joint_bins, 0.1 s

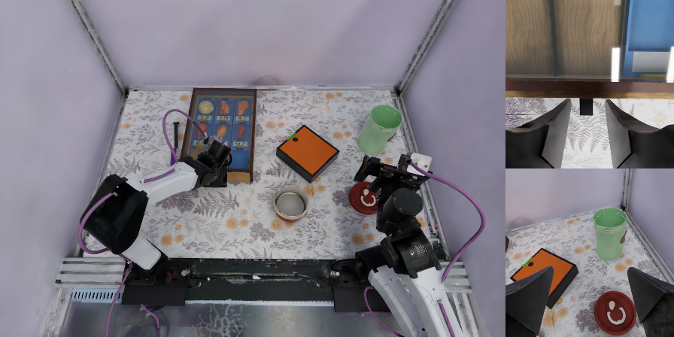R joints 17 18 32 -17 30 7, 226 -318 292, 98 -22 -3, -22 -97 -10, 87. L joints -34 91 50 -21 -16 -29, 296 148 56, 54 -1 -84, -2 -100 0, 40. Camera -174 -3 966, 49 3 -87, 1 -100 -2

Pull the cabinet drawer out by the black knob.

128 128 128 128 128 128 255 128 128 128 128 128 128 102
